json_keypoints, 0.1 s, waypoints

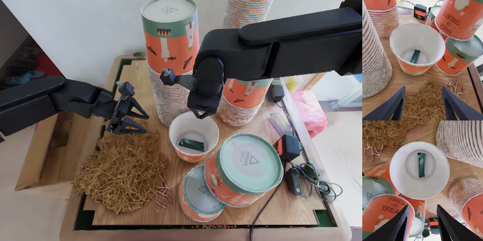R 468 -30 259, 2 3 -100, 96 -29 1, 40. L 465 137 193, -11 -82 -57, -98 1 19, 52. Base. Camera 220 24 609, 52 0 -85, 0 -100 0
{"right": {"points": [466.0, -33.4, 378.9, 439.5, -21.8, 258.7, 497.1, -39.1, 259.3]}, "left": {"points": [478.3, 234.9, 260.7, 429.2, 137.1, 199.6, 500.1, 136.6, 186.0]}, "base": [0.0, 0.0, 0.000]}

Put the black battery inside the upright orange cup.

{"right": {"points": [462.3, -34.6, 379.4, 434.2, -22.0, 259.3, 493.9, -39.4, 259.6]}, "left": {"points": [478.0, 234.9, 259.5, 428.0, 137.1, 199.1, 499.3, 136.9, 184.2]}}
